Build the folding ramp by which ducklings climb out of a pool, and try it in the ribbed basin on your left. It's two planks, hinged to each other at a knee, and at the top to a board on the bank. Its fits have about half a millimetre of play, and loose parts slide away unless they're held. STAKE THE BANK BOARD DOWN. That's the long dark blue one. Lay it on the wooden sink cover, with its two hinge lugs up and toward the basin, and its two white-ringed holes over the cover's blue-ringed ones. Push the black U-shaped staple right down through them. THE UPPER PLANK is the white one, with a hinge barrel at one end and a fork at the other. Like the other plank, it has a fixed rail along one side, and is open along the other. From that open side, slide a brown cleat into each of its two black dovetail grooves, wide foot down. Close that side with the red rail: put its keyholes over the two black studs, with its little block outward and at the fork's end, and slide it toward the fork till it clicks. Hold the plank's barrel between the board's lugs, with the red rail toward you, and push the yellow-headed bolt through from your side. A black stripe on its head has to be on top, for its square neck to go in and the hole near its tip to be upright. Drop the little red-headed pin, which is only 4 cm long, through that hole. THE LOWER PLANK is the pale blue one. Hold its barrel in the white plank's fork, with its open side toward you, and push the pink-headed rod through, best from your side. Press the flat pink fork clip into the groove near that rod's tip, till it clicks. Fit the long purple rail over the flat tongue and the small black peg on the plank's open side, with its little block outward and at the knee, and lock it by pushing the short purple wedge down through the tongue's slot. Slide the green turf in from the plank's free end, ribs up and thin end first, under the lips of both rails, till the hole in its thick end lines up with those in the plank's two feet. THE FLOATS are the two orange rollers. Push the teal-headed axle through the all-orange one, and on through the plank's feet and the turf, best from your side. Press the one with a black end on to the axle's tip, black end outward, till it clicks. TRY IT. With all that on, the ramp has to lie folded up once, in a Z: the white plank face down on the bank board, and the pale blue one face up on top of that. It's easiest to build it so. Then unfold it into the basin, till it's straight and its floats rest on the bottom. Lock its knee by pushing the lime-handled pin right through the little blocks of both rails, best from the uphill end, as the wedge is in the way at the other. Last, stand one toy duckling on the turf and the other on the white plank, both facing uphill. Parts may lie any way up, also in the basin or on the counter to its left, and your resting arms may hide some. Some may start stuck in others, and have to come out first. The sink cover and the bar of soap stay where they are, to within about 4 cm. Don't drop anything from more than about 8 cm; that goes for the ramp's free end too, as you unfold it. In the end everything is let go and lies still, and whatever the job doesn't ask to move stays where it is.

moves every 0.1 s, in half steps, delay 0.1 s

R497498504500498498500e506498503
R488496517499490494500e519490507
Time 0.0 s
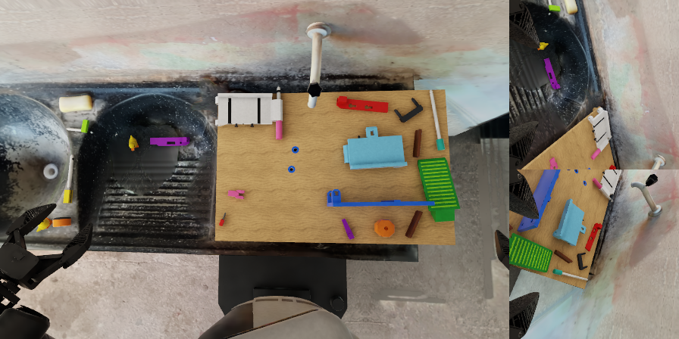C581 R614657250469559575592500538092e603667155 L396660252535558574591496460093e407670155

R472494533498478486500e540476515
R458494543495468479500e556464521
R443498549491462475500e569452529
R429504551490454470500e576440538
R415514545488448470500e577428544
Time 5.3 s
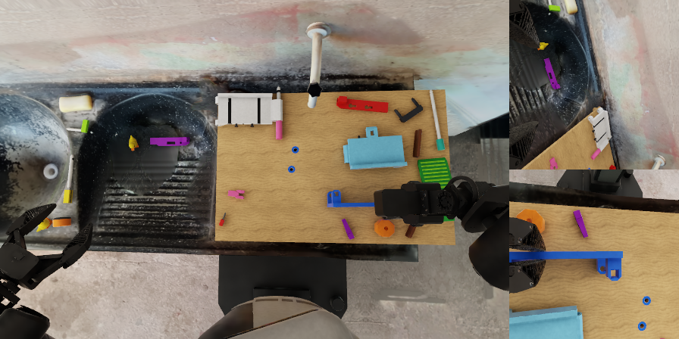C581 R564693254473596499499501600010e635605198 L396660252535558574591496460093e407670155

R499438504
R499430508
R497428506
R499456508
R499484508
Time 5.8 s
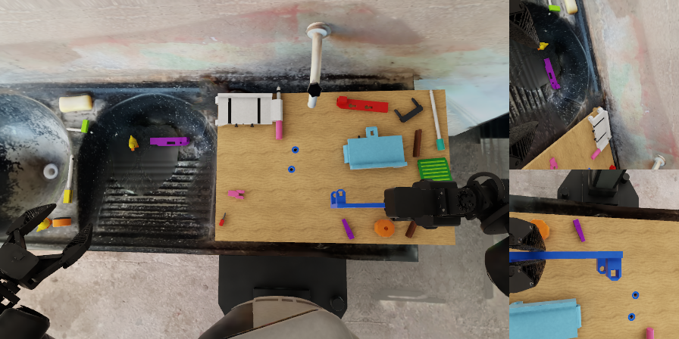C581 R563678254473596499498501600010e635603196 L396660252535558574591496460093e407670155

hold
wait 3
R499494508504496499491e500496502
R491486525513488494491e494476517
R476476545522474489491e485450538
R452466558528460486491e472432559
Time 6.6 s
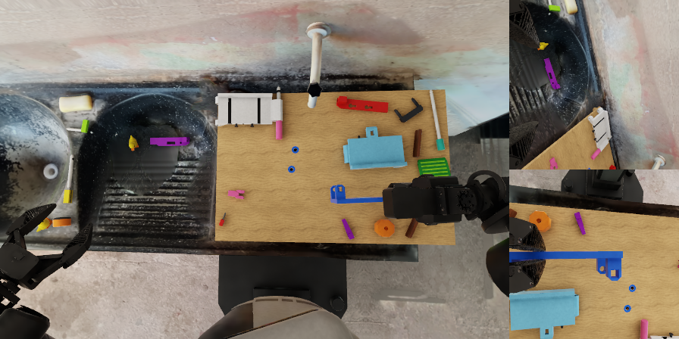C581 R561675259477597505489492599010e632598201 L396660252535558574591496460093e407670155

R423460563532448484491e458424575
R387460550534438486491e442424587
R355468527531432492491e429430592
R337476499525430495491e420440590
R336486472518432500491e416454584
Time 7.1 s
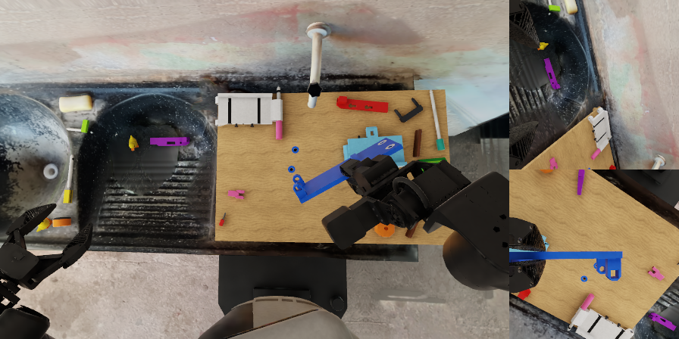C581 R531666270478595522439469573010e619581219 L396660252535558574591496460093e407670155

R349492454514438504491e424470571
R383498450507454505491e439482552
R426498462503472504491e459492533
R470500484502488502491e484498514
R493500495
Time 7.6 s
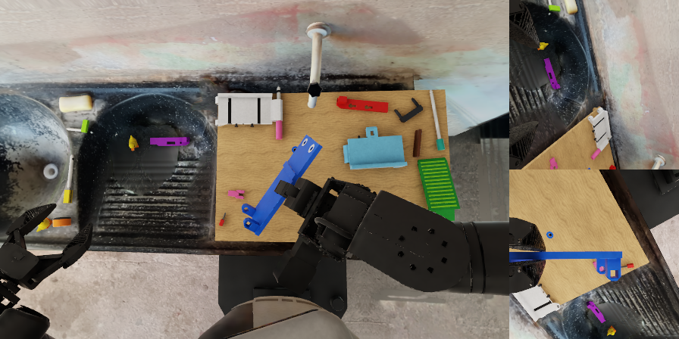C581 R506665261467593519419462545010e606575232 L396660252535558574591496460093e407670155

hold
hold
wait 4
L498500500500502502500e496498499
L496500501497506506500e486488496
L491502505494512511500e471476494
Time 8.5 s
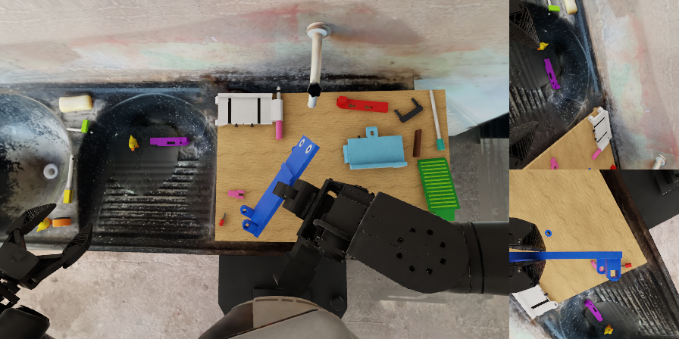C581 R506665261467593519419462545010e606575232 L396660252535558573591497459093e406669155

L487500508491518519500e456462494
L486500512489526523500e444448495
L487500519488532527500e436434500
L491500525488536529500e431424505
L500498530488542529500e427412515
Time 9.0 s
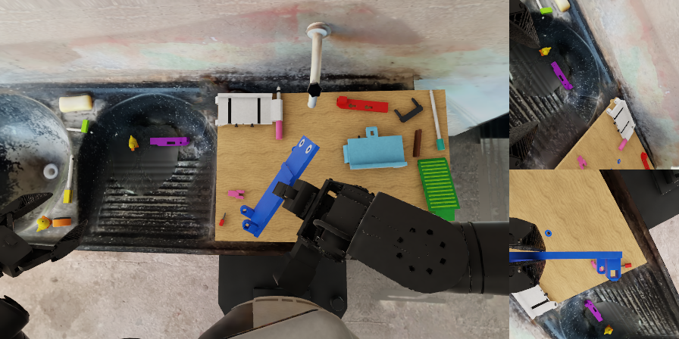C581 R506665261467593519419462545010e606575232 L394660257538572558576511436093e392654156

L509498538488548527500e428402529
L523500543489552525500e429396545
L540502550489556521500e437394562
L559506554490560517500e445394580
L580510555491562511500e457398595
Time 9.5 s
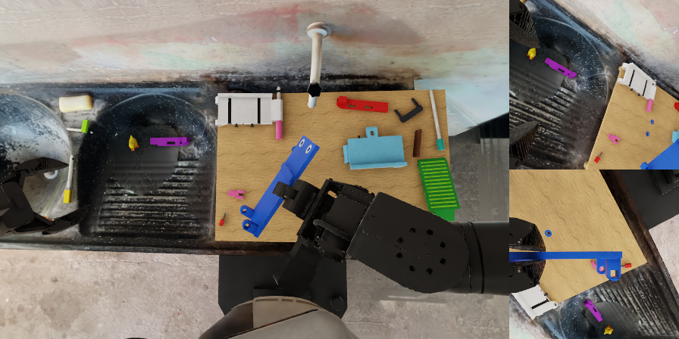C581 R506665261467593519419462545010e606575232 L403659268545584531534516407093e376630168

L602516552492562503500e471408609
L619520548492560497500e486422621
L634524542491558489500e501436629
L649524534492556483500e516454635
L658526523493554477500e531472635
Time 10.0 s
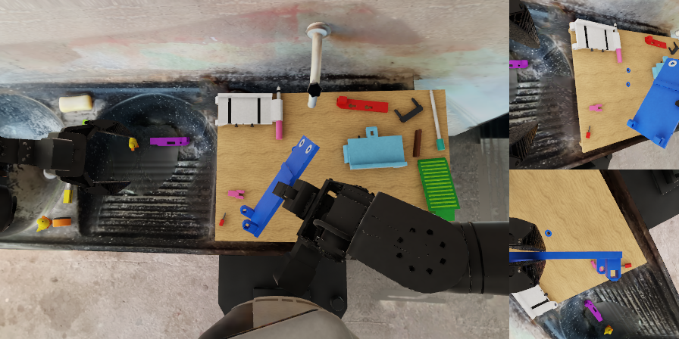C581 R506665261467593519419462545010e606575232 L435663280559581498482511402093e374612197

L664524511493550473500e542486629
L661522501492542469500e551502620
L659518491492536467500e556514608
L647514485492532467500e562524597
L636508480490528468500e563530585
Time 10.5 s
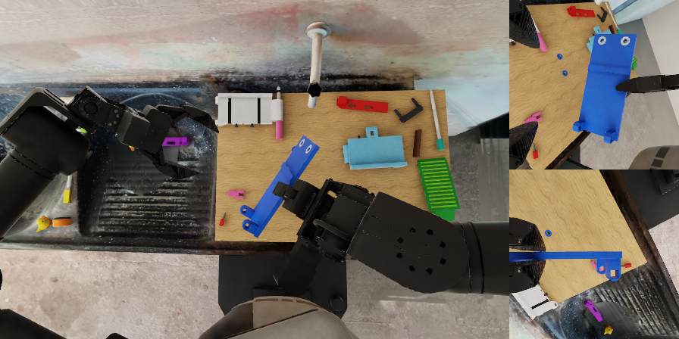C581 R506665261467593519419462545010e606575232 L477666280574559470451518415093e385612226

L620502479492522471500e559532570
L603498481493516473500e553532553
L581496484495512477500e545528540
L558496487496508483500e535522529
L535498493497504490500e520512517
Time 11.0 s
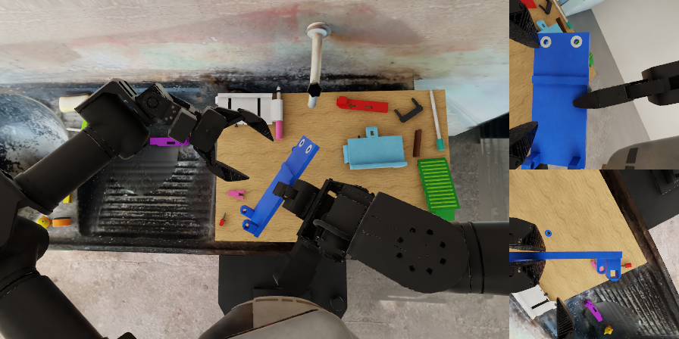C581 R506665261467593519419462545010e606575232 L499665275580541456444524421093e396618239

L514498498e509506507
hold
hold
hold
hold
L500500500500500500460
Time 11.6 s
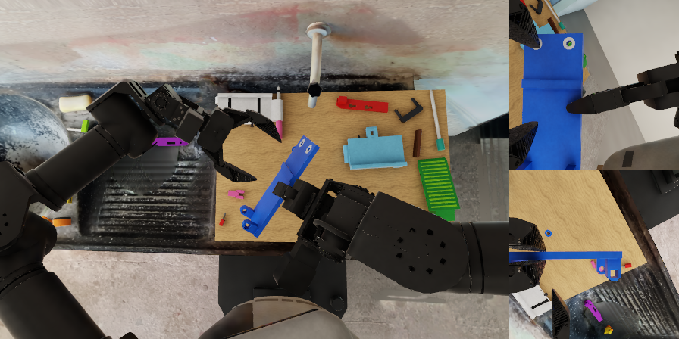C581 R506665261467593519419462545010e606575232 L502665275581538455444525421093e399619241

L500500500500500500460
L500500500500500500460
L500500500500500500460
L500500500500500500473
L500500500500500500483
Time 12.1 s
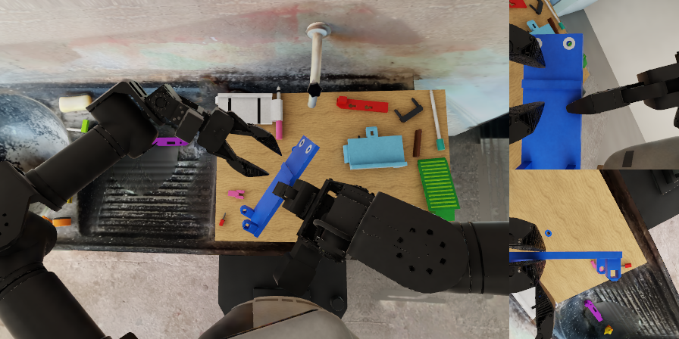C581 R506665261467593519419462545010e606575232 L502665275581538455444525421034e399619241

L500500500500500500493
hold
hold
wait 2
L506502497
L511504495
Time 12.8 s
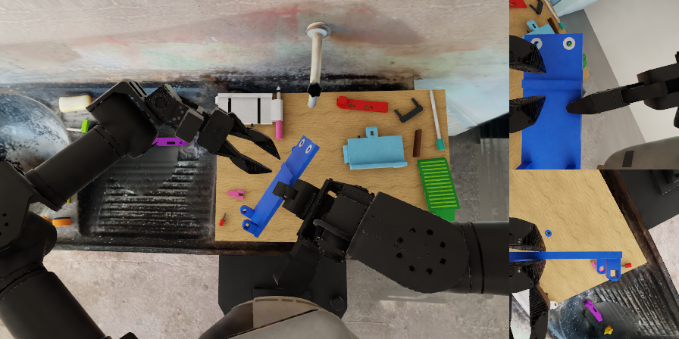C581 R506665261467593519419462545010e606575232 L503665275581538455444525421028e399619241

L513506494
L513508494
L511508493
L509508493
L509508495
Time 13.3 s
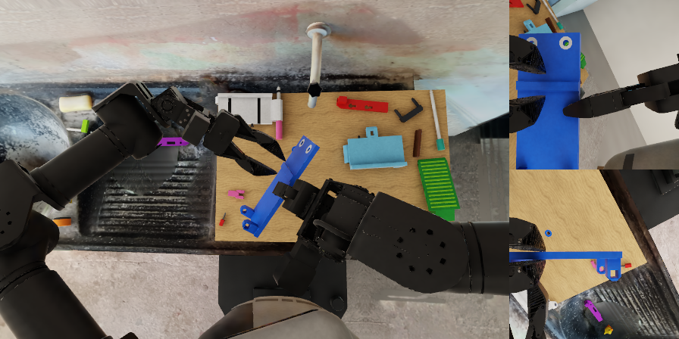C581 R506665261467593519419462545010e606575232 L506666274581538455444526421028e400619242

L507506495
L507506495
L507506495500502500500
L504506497
L502504498
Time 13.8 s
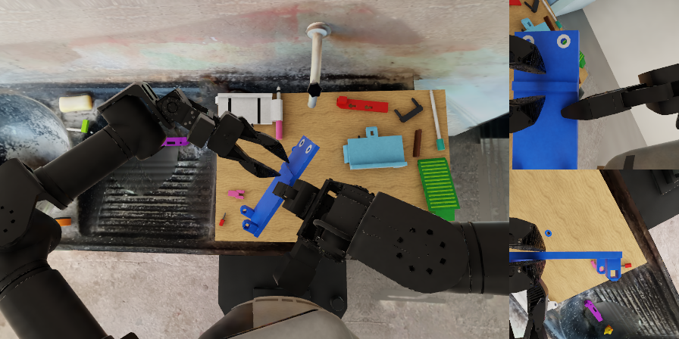C581 R506665261467593519419462545010e606575232 L507666273581538455444526421028e400620242

L502504498
L503504496
L504504497
L505504495
L505506495
L504506497
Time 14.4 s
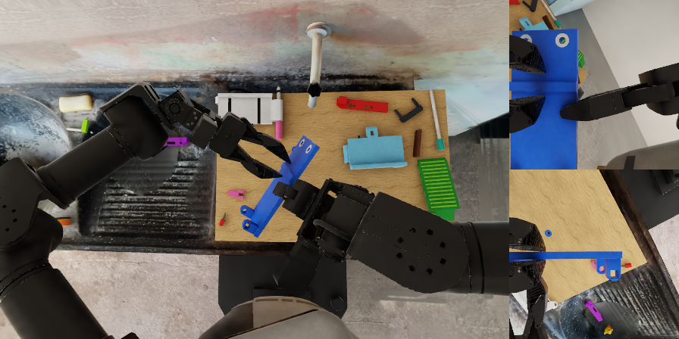C581 R506665261467593519419462545010e606575232 L508667273581538455444526422028e401620242

L504506497
L504506497
L503506496
L503506496
L505506495
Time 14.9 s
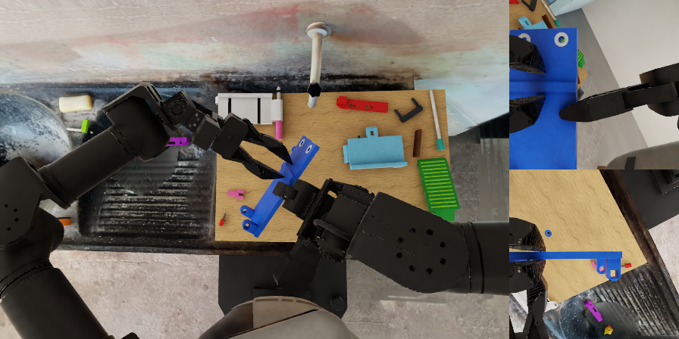C581 R506665261467593519419462545010e606575232 L509667272581538455444526422028e401620243

L503504496
L503504496
L503504496500500500472
L503504496500500500472
L501502496500500500481
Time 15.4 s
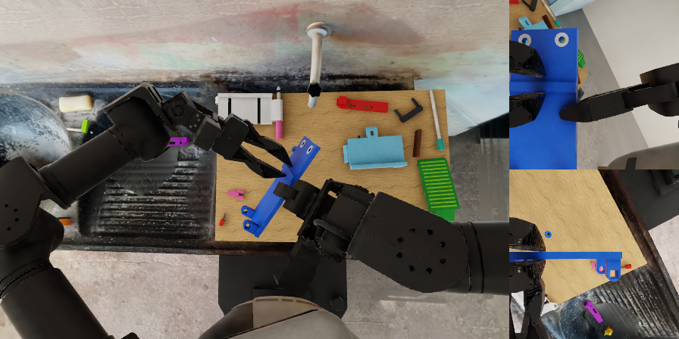C581 R506665260468593518419463545010e606575232 L509668272581538455444526422017e401620243

R496498501 L502500500500500500487
R496498501 L502500500500500500487
R496498501 L502500500500500500487
R496498501
R496496501
R496496501
R496498501
R496498501
R496496501
R496496501
R496498501
R498498500
R500500500
R500500500500500500514
R498500500500500500513
R498500502500500500511
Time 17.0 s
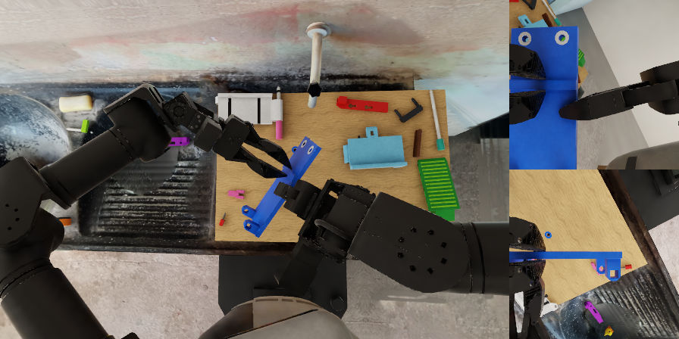C581 R506665261467592519419462545018e606575232 L510668271580538454443526422014e401620243

hold
R502502498
R503502496
hold
R511474493
R520446488
R510454497
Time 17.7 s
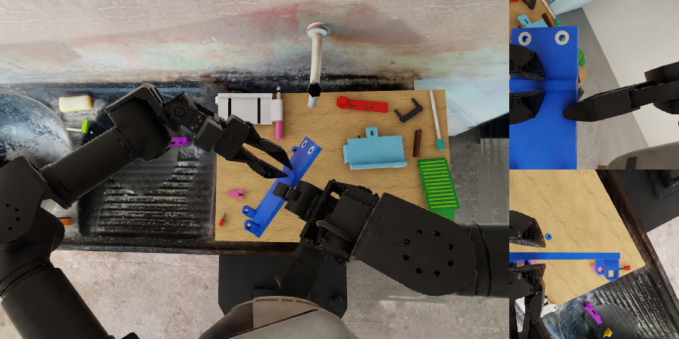C581 R508661259468593518419464546021e607575230 L510668271580538455443526422014e401620243

R502482502
hold
hold
R502496498e508506497
R508488497497498506500e526522487
R518482498495494509500e550544476
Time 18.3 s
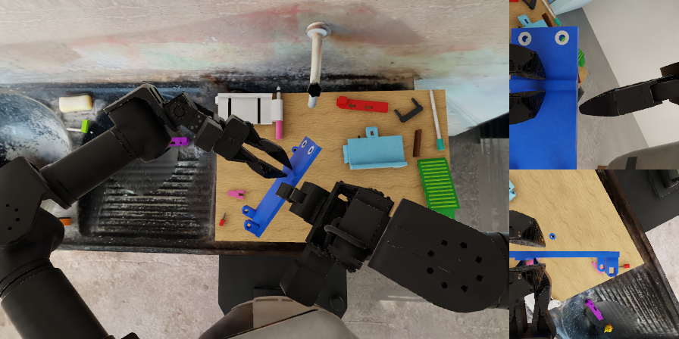C581 R509657258466593517419462544021e613578225 L510668272581538455444526422014e401620243

R536478503494496511500e565564462
R556478505496498512500e576580445
R578484508499498510500e576588427
R599496511501502504500e568588414
R614508511504506499500e557582405
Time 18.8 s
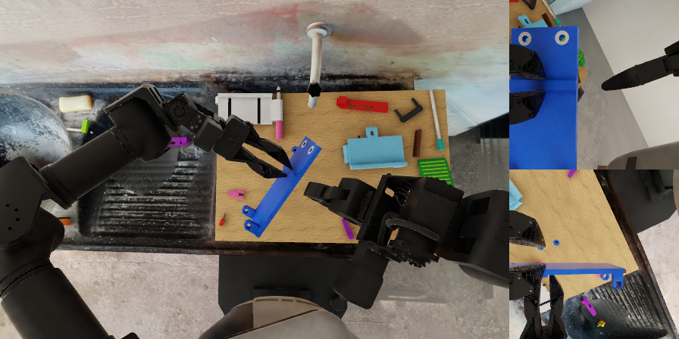C581 R526653259460591514419458541021e628594211 L510668272581538455444526422014e401620243

R616518505503508494500e541570405
R611524500501510490500e528556413
R591522498501508490500e517542430
R555516497501506494500e508524455
R522506501e503510480
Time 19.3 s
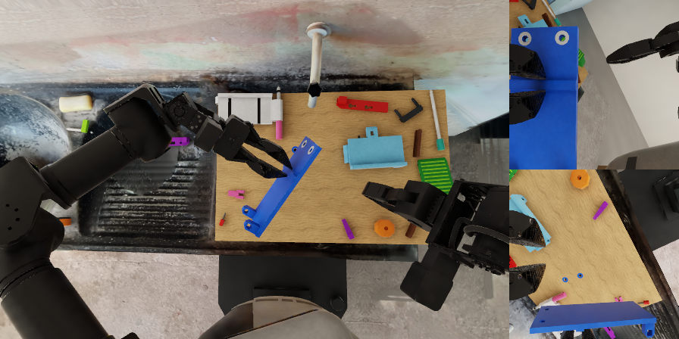C581 R549658259467593518419463544021e636607194 L510668272581538455444526422014e401620243

R506502499
hold
hold
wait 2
L503504496506504503490e504494503
L508518489519514511490e516482514
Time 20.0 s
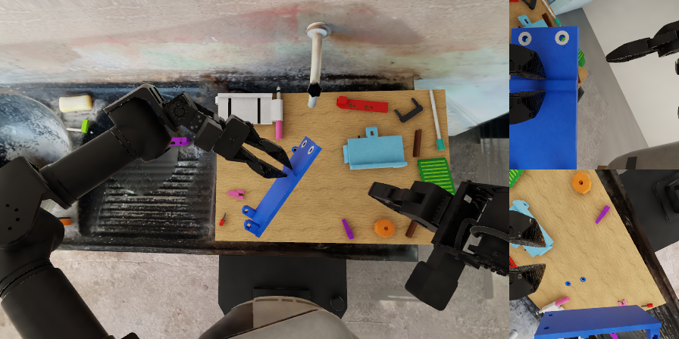C581 R551658259468593518419463546021e636608191 L510668272580539455443526422014e402619243

L513536478536530521490e535466529
L511550477548542531490e552450537
L501556492558550538490e564436539
L484554512563552541490e570428535
L472546531563552541490e567426525
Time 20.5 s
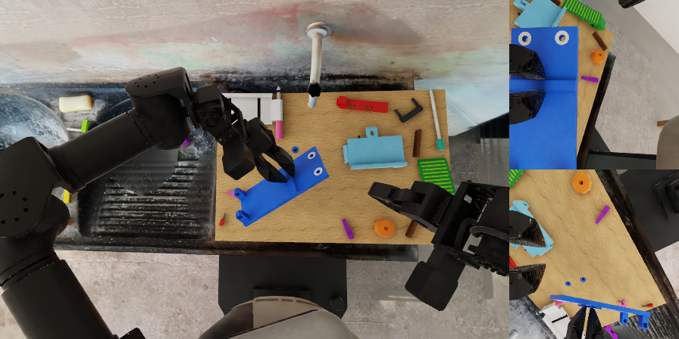C581 R551658259468593518419463546021e636608191 L509682270546579459413532464014e413608250

L464534544555546540490e562432518
L468520544542534532490e551444511
L475510533526522520490e532464504
L488504513511510509490e514486502
L496502503
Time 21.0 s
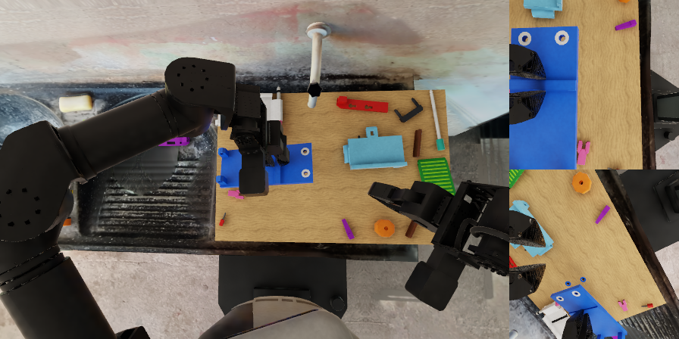C581 R551658259468593518419463546021e636608191 L503686279518596479402518497014e424596253

hold
hold
hold
L496512501504502503490e502504502
L487538508511508509490e505516505
L478566513516516514490e511530509
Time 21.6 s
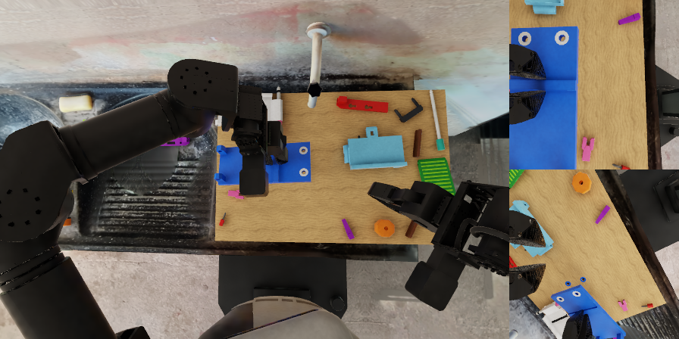C581 R551658259468593518419463546021e636608191 L501688280515597482401515499014e424596254

L478582517522520517490e517538512
L485578520522520515490e517538510
L494562515519520513490e515534508
L499538510513512508490e509524505
L502516498504504503490e504510503
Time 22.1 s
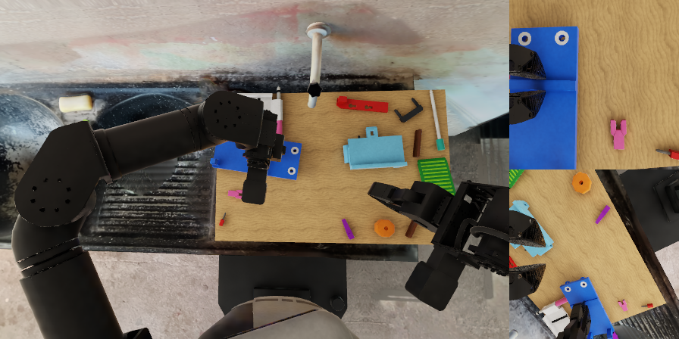C581 R551658259468593518419463546021e636608191 L496706286500600501402500518014e428604256

L503504496
hold
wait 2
L500502502
L500504502
L500506502
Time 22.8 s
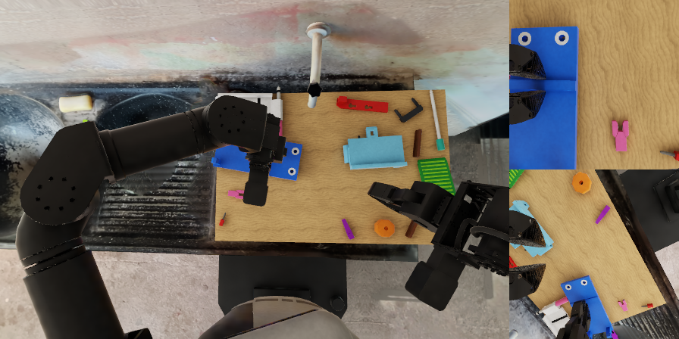C581 R551658259468593518419463546021e636608191 L497707286500600501402499518014e428605256

L500506502
L497506504
L497504504
L497506504
L500504502
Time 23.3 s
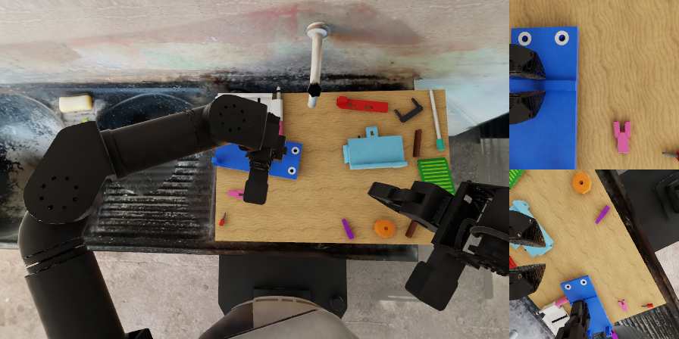C581 R551658259468593518419463546021e636608191 L497708287500600501402500518014e429606256

L500504502
L500504502
L499506504
L499506504
L499506504
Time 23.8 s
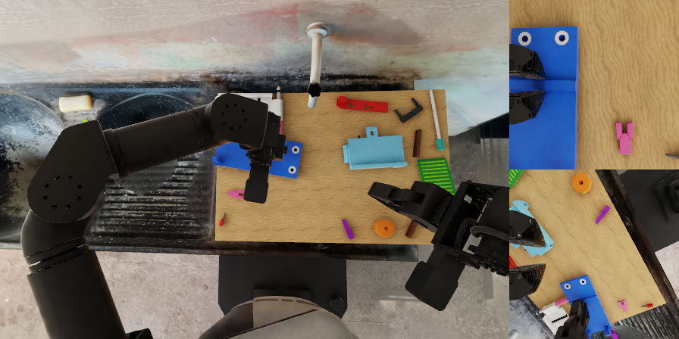C581 R551658259468593518419463546021e636608191 L497709287500600501402500518014e429606256

L499506504
L498506502
L498506502
L498506502
L498506502e494512499
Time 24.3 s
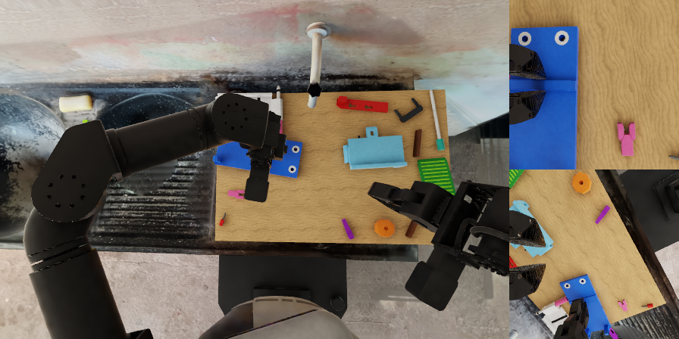C581 R551658259468593518419463546021e636608191 L497710288500600501402500518014e430607257

L498506502e494514499
L500504500
hold
hold
hold
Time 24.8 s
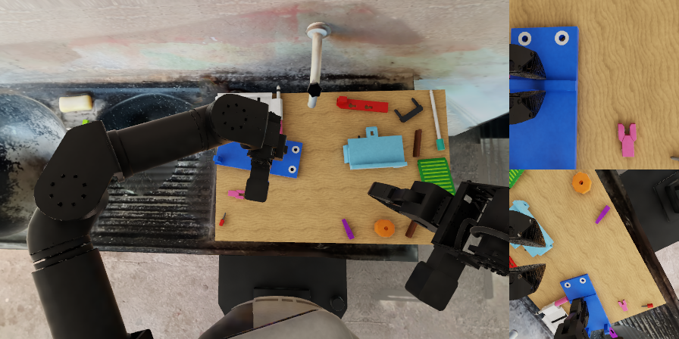C581 R551658259468593518419463546021e636608191 L497710288500600501402499518014e429609257

hold
L500500500
hold
hold
hold
L500500500500500500514
L500500500500500500509
L500500500500500500507
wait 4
L500474500
L500450500
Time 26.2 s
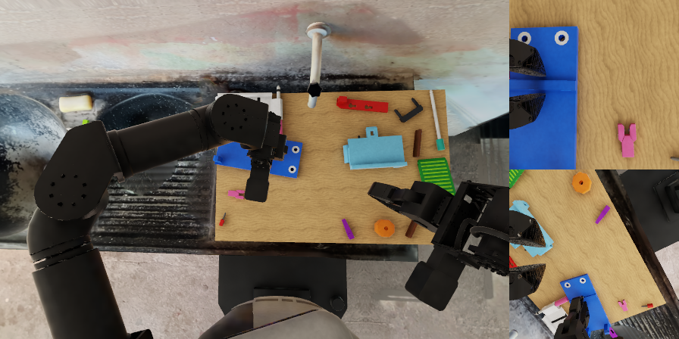C581 R551658259468593518419463546021e636608191 L497709287499600500402499518022e429607256

L504426503
L502416502
L502446502
L502480502
hold
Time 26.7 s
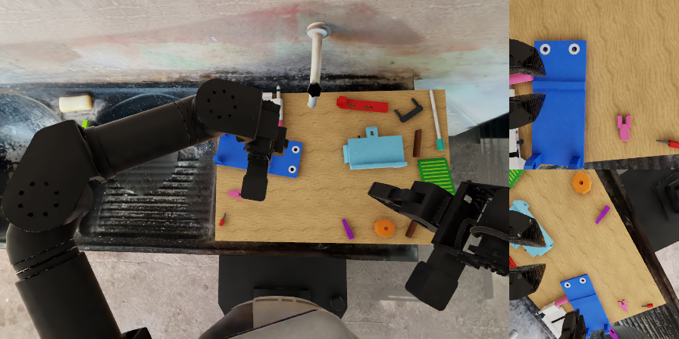C581 R551658259468593518419463545021e636608191 L497695288500600501402500518022e427601255

hold
hold
R499500506502500500500e500500500
R500498518506500501500e500500502
R501498536512500502500e499500504
R503498553518500502500e499498508
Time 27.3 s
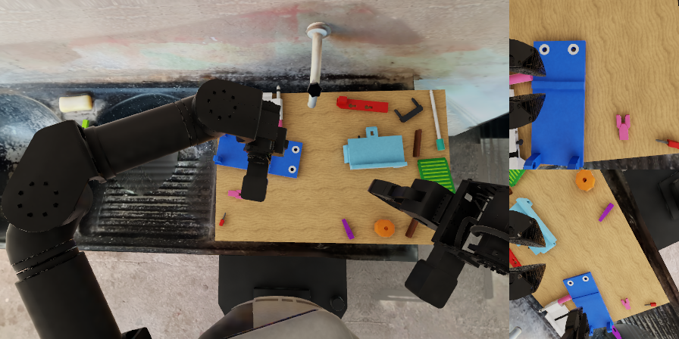C581 R551658262467592522419461544021e636608192 L497695288500600501402500518022e427601255

R506498565522500503500e499498510
R508498578524498501500e498498514
R509496586528498500500e498496518
R512496592531496498500e498498518
R514498593533492496500e497498520
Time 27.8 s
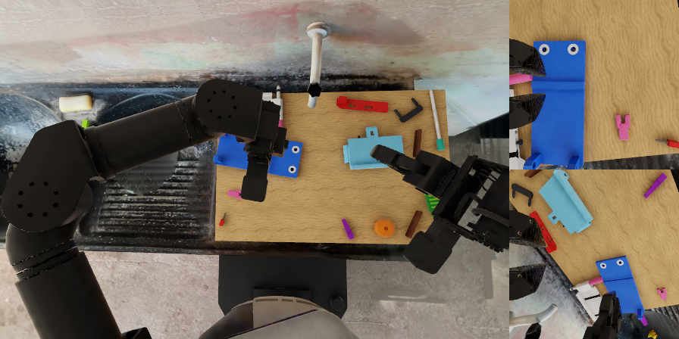C581 R553656284466583545419450530021e636608195 L497695288500600501402500518022e427601255

R518498595533490496500e495498520
R519502589533488494500e495500520
R521510583532486490500e495500520
R521518573528482486500e495500524
R523526568526480483500e495500524
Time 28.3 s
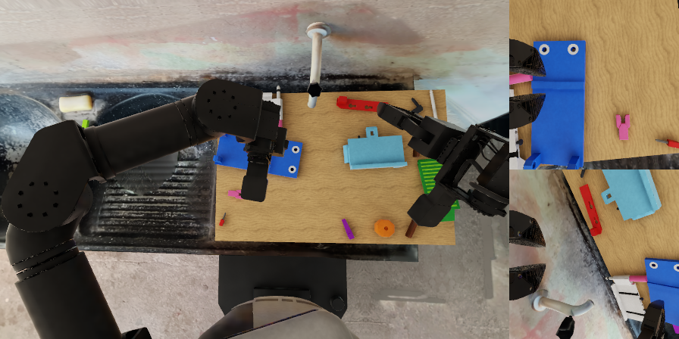C581 R558656307464568564413452502021e635608200 L497695288500600501402500518022e427601255

R527536558522476483500e495502522
R530548546517474480500e493502521
R533556539513474478500e493504523
R537566527509474477500e493504521
R542572518505474476500e493504521
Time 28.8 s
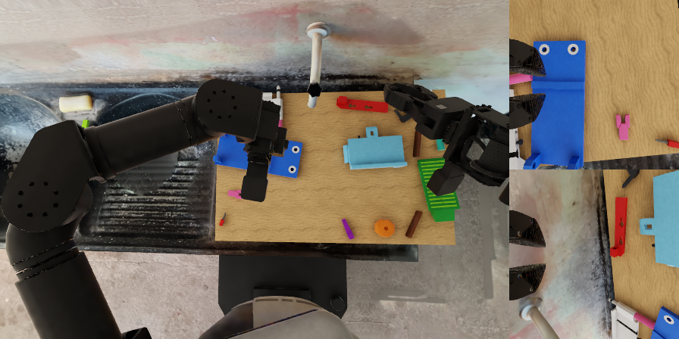C581 R566668319460563566408471473021e633609205 L497695288500600501402500518022e427601255

R547578508499476474500e493504521
R552580501495476475500e493506521
R557580493493478477500e493506519
R562576490491482477500e494506517
R558572485487484478500e494506517
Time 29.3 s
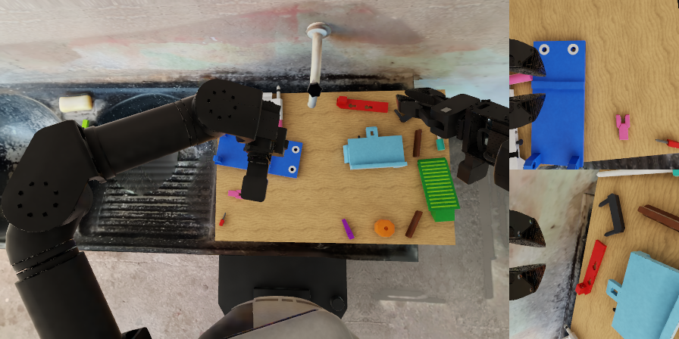C581 R578686319462573557411489455021e632610209 L497695288500600501402500518022e427601255

R557564483486486480500e494504517
R554552485490488483500e494504513
R549546482490490485500e497504510
R540536485489494489500e497504510
R528526490493496491500e497502508
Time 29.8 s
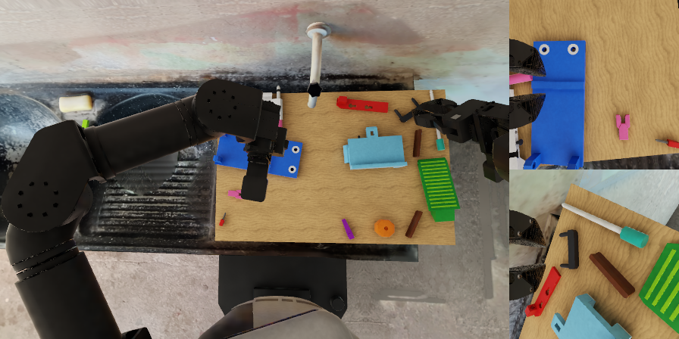C581 R593701314470585544416498445021e630611213 L497695288500600501402500518022e427601255

R515514496497498496500e497502504
R504506497e500500502
hold
hold
hold
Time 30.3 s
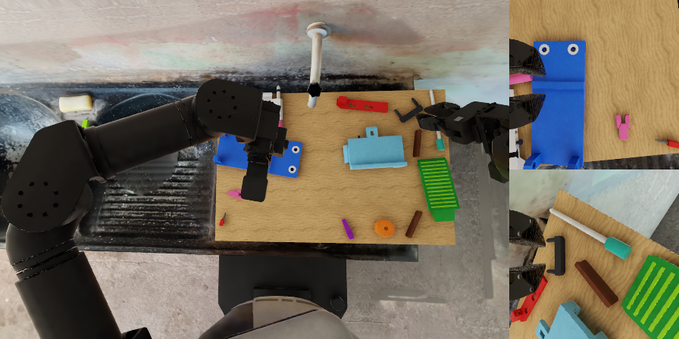C581 R595703313471586542417499445021e630611213 L497695288500600501402500518022e427601255

hold
R500500502500498500540
R500500500500498500540
R500498502500500500540
R498498502500500500532
R498500500500500500521
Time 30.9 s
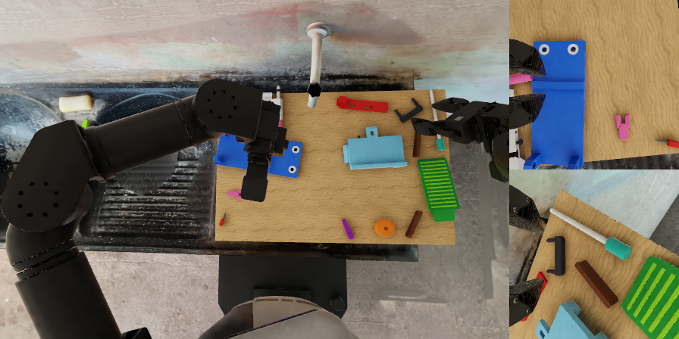C581 R595703313471586542417499444065e630611213 L497695288500600501402500518022e427601255

R500500500500500500511
hold
hold
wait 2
R498512502
R497524504
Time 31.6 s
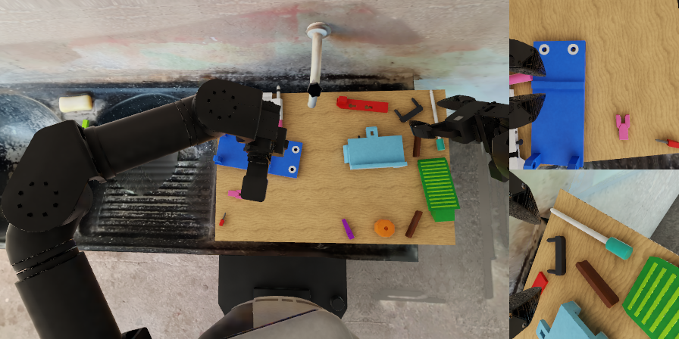C581 R595703314471586542417499444081e630611214 L497695288500600501402500518022e427601255

R496532503498500498500
R498534502
R493530505
R495530505
R495522505
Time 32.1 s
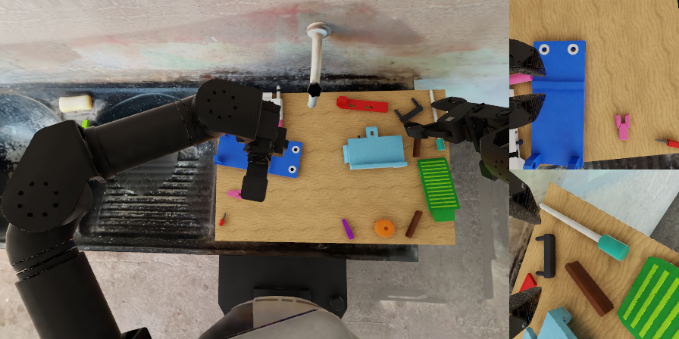C581 R594709315472587541417500444081e628613217 L497695288500600501402500518022e427601255

R497520506
R495520509
R496516503
R498508500
R500502500498500500460
